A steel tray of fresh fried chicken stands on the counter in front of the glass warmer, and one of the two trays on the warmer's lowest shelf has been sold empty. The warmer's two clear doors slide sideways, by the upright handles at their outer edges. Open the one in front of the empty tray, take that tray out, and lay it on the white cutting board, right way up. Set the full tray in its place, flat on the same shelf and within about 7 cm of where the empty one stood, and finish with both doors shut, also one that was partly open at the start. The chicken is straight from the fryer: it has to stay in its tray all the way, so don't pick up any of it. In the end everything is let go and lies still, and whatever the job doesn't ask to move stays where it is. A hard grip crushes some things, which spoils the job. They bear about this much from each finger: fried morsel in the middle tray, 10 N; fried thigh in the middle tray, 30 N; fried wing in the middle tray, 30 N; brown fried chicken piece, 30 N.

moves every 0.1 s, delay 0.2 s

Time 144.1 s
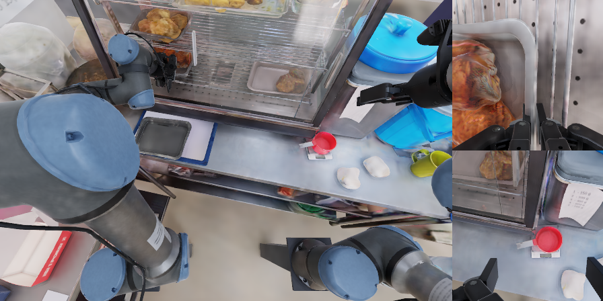C564 R591591328501588547600498500087 L439648415511581558484559421008

L500500500500500500510
hold
hold
hold
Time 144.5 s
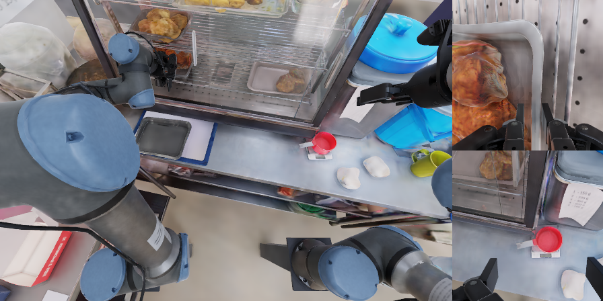C564 R591591328501588547600498500087 L439648415511580559485560421018

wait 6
L499492494
L498483488
L499473479500497498482
L501469474500495495482
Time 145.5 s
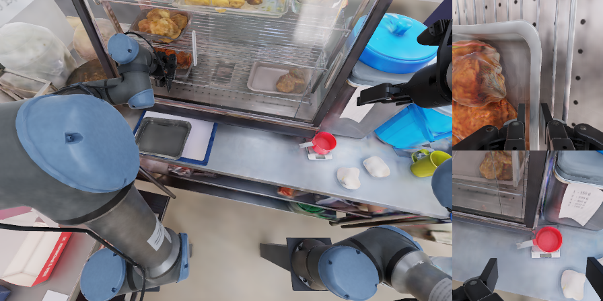C564 R591591328501588547600498500087 L438647414511581558485559421017

L506469469500490490482
L509471468500487487500
L512473466500484485500
L512472466500484484500
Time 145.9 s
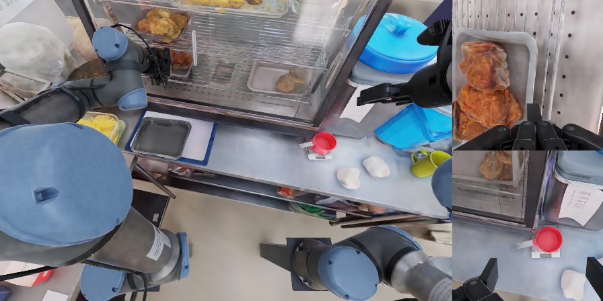C564 R591591328501588547600498500087 L439636405513580559496560420000

L513472466500484484500
L513472467499484484500
L514473470499484484500
L516474475500484484500
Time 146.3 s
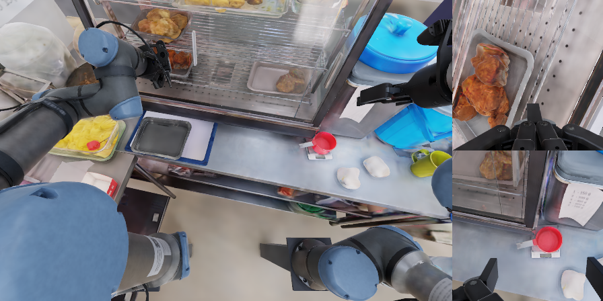C564 R591591328501588547600498500087 L444626392516577561524557422000

L520477484500484484500
L523478491500484485500
L525479497500484485500
L526479499500484485500
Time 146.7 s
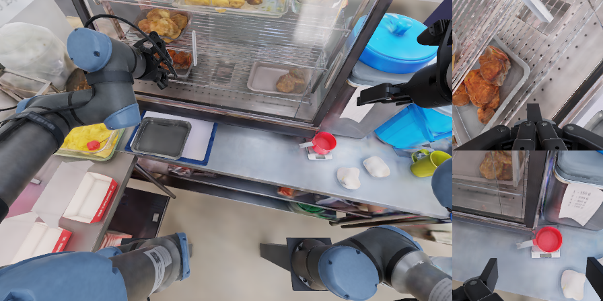C564 R591591328501588547600498500087 L450618384518574564550549429000

L526479501500484484500
L526479501500484484500
L526479501500483484500
L526479500500483484500
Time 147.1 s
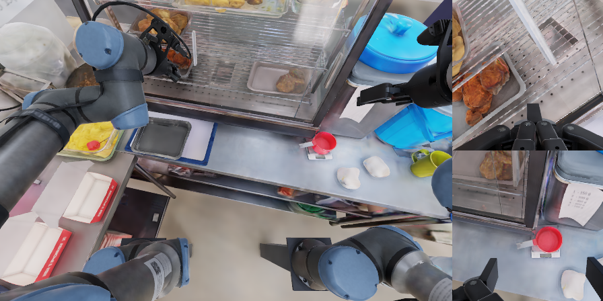C564 R591591328501588547600498500087 L459611384519571567572537441000

L526479500500484484500
L526479500500484485500
L526479501500484485500
L526479501500484485500
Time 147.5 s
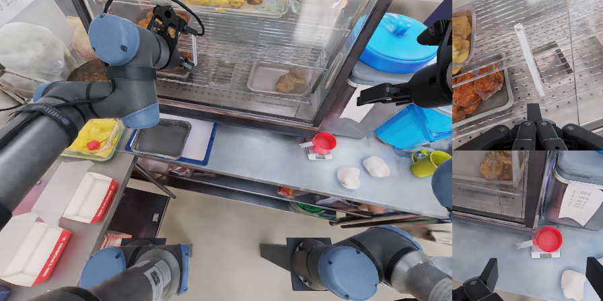C564 R591591328501588547600498500087 L468604383518568571589520458000

L522484501500487487500
L518486500500489489500
L509493501500494494500
L504496501500498497500
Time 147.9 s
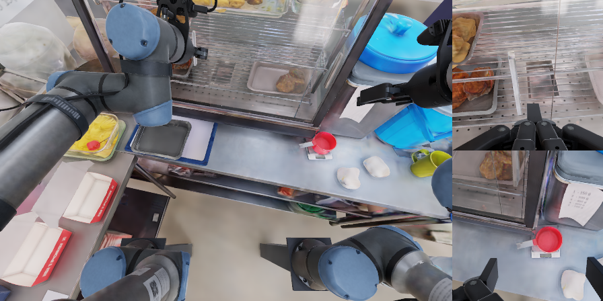C564 R591591328501588547600498500087 L477597383516565574597503476000

hold
hold
hold
hold
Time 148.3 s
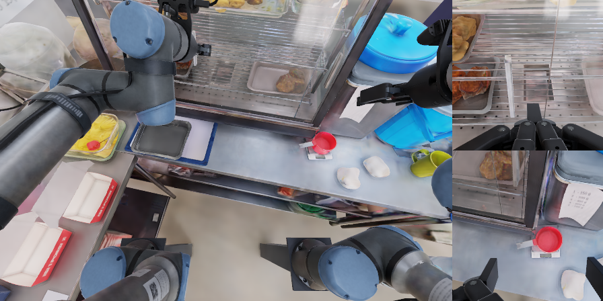C564 R591591328501588547600498500087 L478596384516565574598499479000

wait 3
L501504504
L502509508
L502512511
L502512511
L502511511
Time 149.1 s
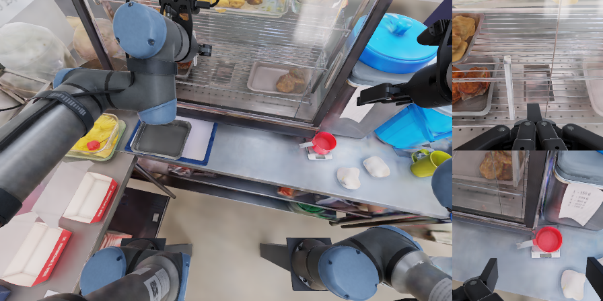C564 R591591328501588547600498500087 L479598385517565574598499479000

L503511511
L503511511
L502510509
L502508509
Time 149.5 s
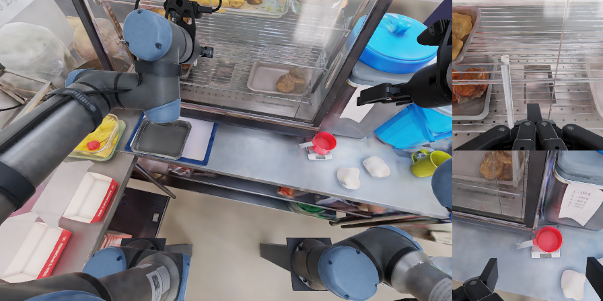C564 R591591328501588547600498500087 L480602389517565574598499479000

L502507508
L496505507
L489502505
L484500504
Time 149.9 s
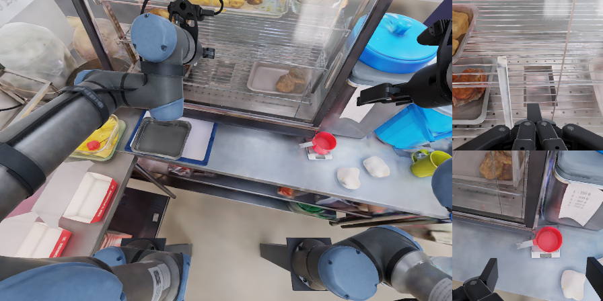C564 R591591328501588547600498500087 L480605393517565574598499479000

L484499503
L483500502
L483500502
L483500503
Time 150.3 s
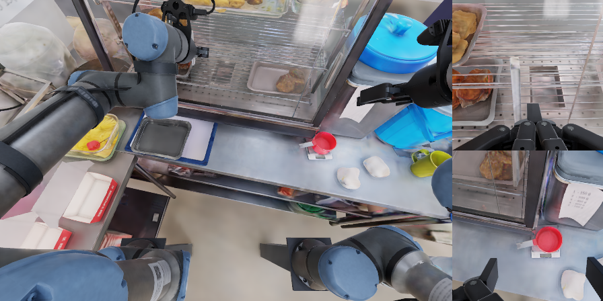C564 R591591328501588547600498500087 L475605394517565574598499479000

L484499503
L484499503
L484499502
L483500503
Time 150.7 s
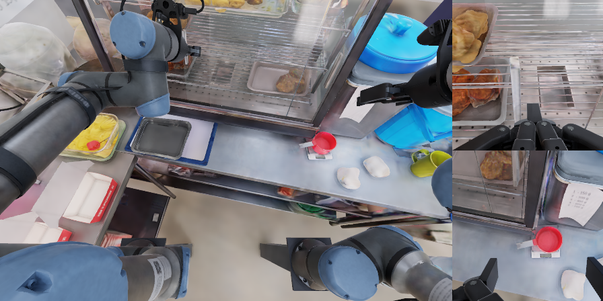C564 R591591328501588547600498500087 L469605396517565574598499479000

L484500502
L484500503
L484500502
L483500503
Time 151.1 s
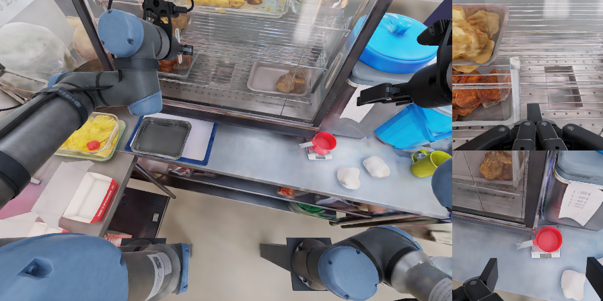C564 R591591328501588547600498500087 L463605397517565574598499479000

L484499503
L484499503
L484499503
L483499503
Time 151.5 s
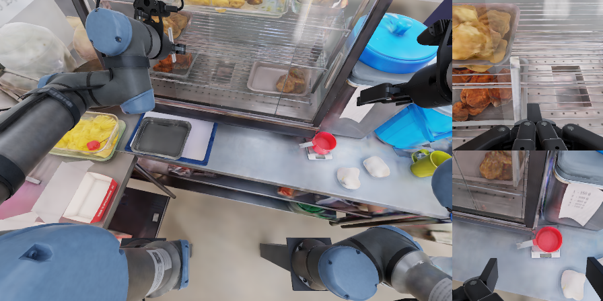C564 R591591328501588547600498500087 L458606398517565574598499479000

L483499503
L483499503
L483499503
L484499503
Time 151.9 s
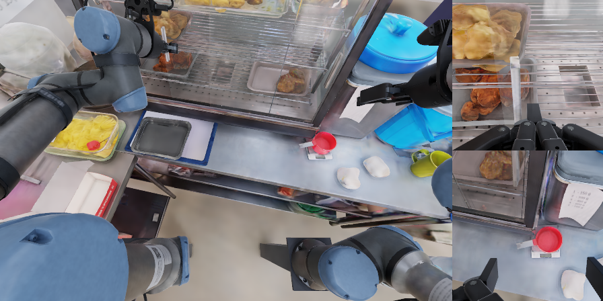C564 R591591328501588547600498500087 L452606399517565574598499479000

L484499503
L484500503
L483500503
L483500504
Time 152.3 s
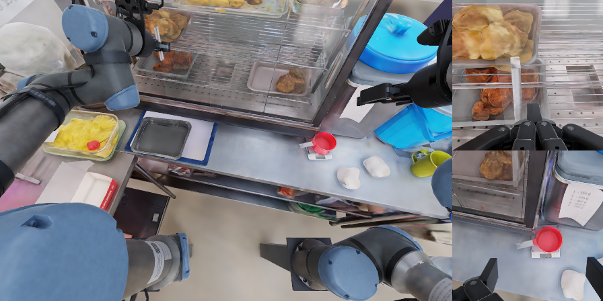C564 R591591328501588547600498500087 L446605400517565574598499479000

L484500504
L484500504
L484501503
L483501503
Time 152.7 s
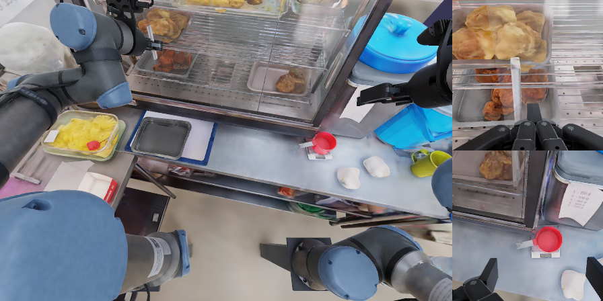C564 R591591328501588547600498500087 L440605402517565574598499479000

L484501503
L484500503
L484500503
L483500504
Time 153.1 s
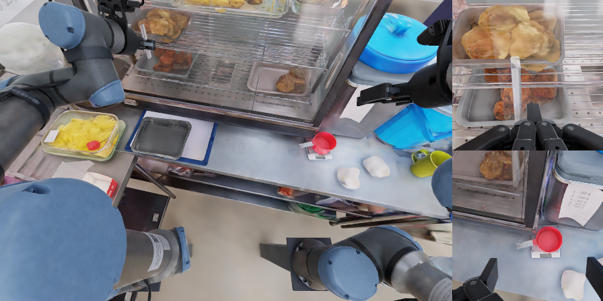C564 R591591328501588547600498500087 L435605403517565574598499479000

L483500504
L483500504
L483500503
L483500503
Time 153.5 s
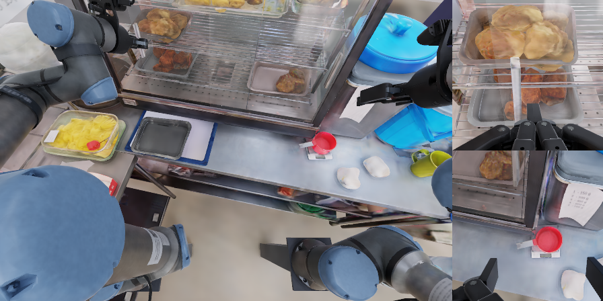C564 R591591328501588547600498500087 L429605404517565574598499479000

L484500503
L484501503
L484501504
L484501504
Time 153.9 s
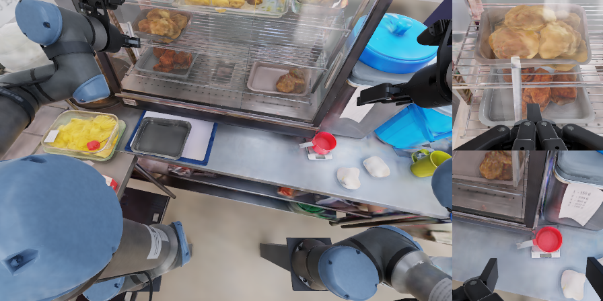C564 R591591328501588547600498500087 L423605405517565574598499479000

L484500504
L483500503
L483500503
L483500503
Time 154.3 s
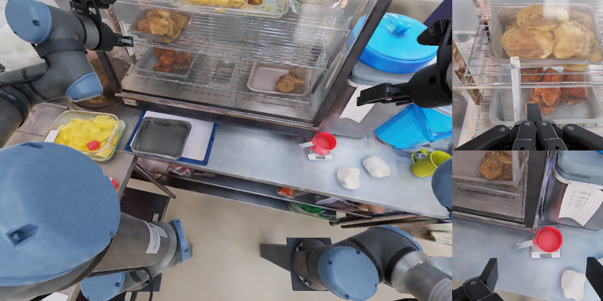C564 R591591328501588547600498500087 L417605407517565574598499479000

L484500503
L482495505
L480490507
L477486509
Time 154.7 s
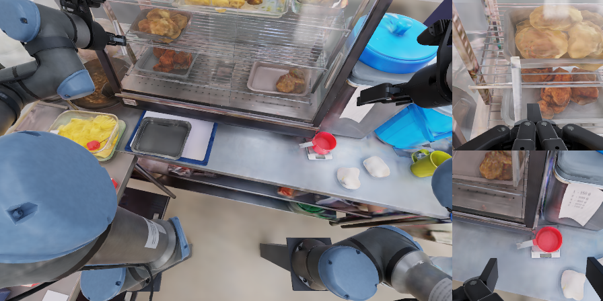C564 R591591328501588547600498500087 L411605408517565574598499479000

L477486509
L478487508
L480487508
L484490506
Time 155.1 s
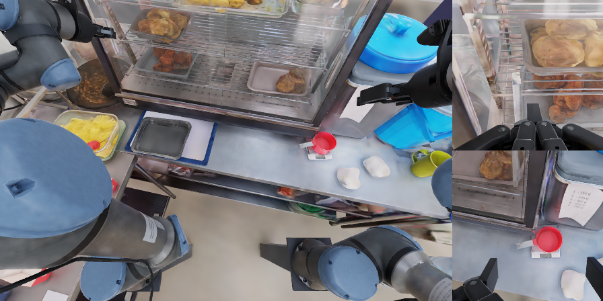C564 R591591328501588547600498500087 L403601411517565574598499479000

L486491506
L492496503
L496498501
hold
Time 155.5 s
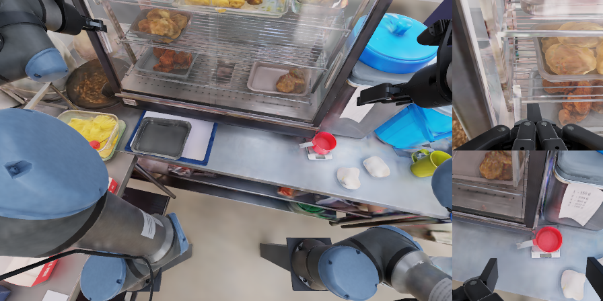C564 R591591328501588547600498500087 L398597413517565574598499479000

hold
hold
hold
L499499500
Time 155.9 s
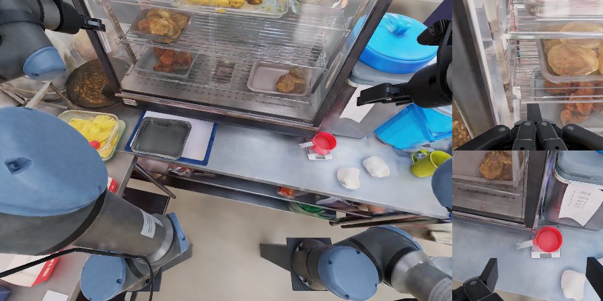C564 R591591328501588547600498500087 L397597413517565574598499479000

hold
L498499501
L498500501
L497500501
L497501501
L497501501
L497501501
L497501501
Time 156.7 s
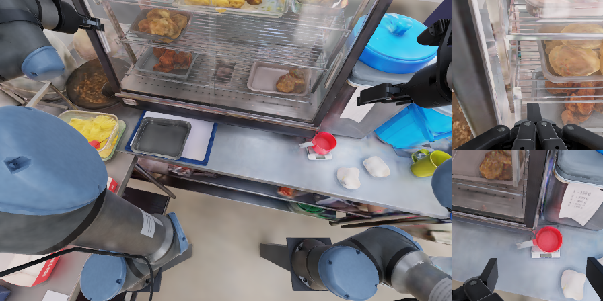C564 R591591328501588547600498500087 L396596413517565575598499479000

L497501501
L497501501
L500500500
hold
L501500499
hold
L503499498
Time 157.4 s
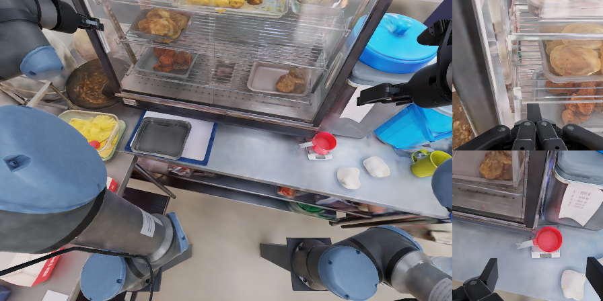C564 R591591328501588547600498500087 L396596413517565574598499479000

L504498497
L501489486
L497481477
L493469464
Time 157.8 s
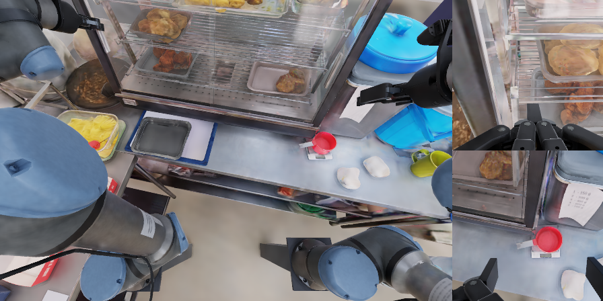C564 R591591328501588547600498500087 L397596412517565574598499479000

L492465459
L490461454500500500540
L490461455500500500540
L494475471500500500540
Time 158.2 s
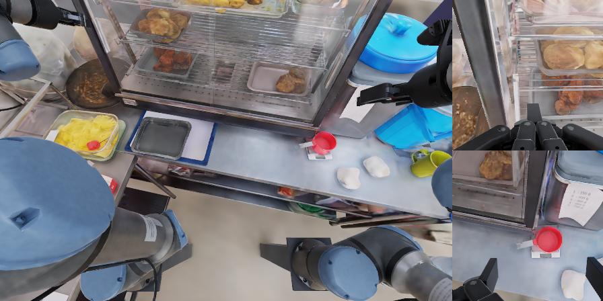C564 R591591328501588547600498500087 L394585400517565574598499479000

L498489488500500500540
L500500500500500500540
L500501501500500500540
L500501501500500500536
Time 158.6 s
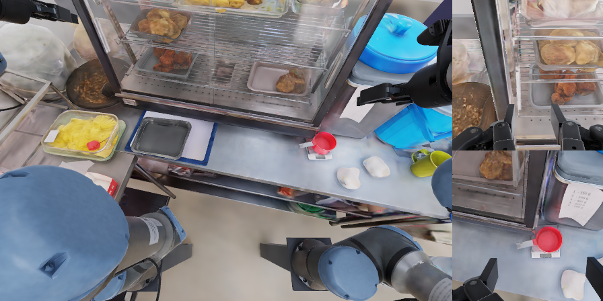C564 R591591328501588547600498500087 L392577390517565575598499479045

L500501501500500500523
L500501500500500500510
hold
hold
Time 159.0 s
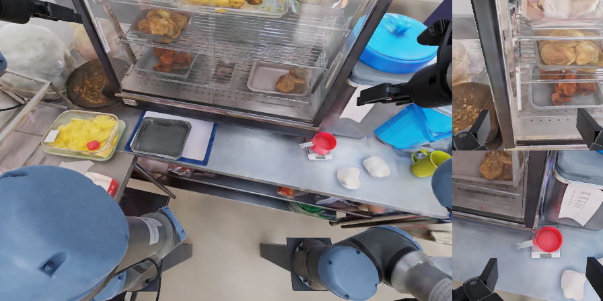C564 R591591328501588547600498500087 L392577390516565575598500479087

hold
hold
hold
hold
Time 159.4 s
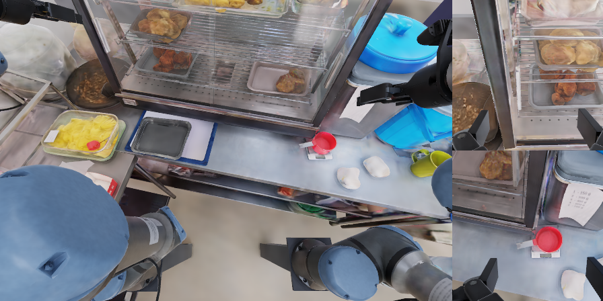C564 R591591328501588547600498500087 L392577390516565575598500479087

hold
hold
hold
hold
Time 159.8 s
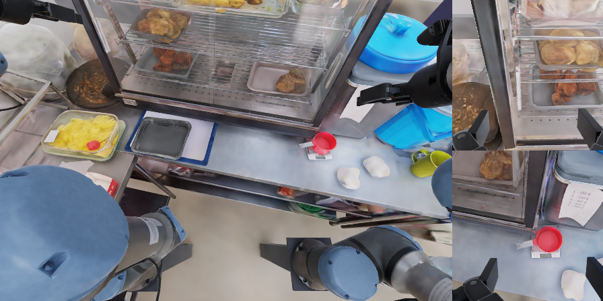C564 R591591328501588547600498500087 L392577390516565575598500479087

hold
hold
hold
hold
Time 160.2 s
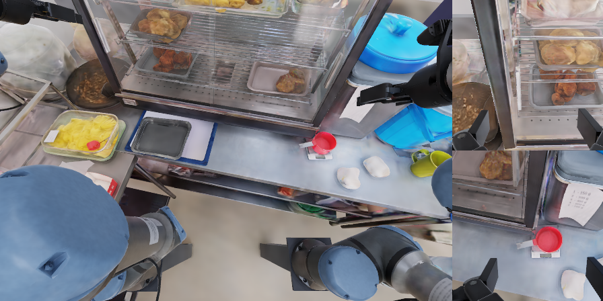C564 R591591328501588547600498500087 L392577390516565575598500479087

done
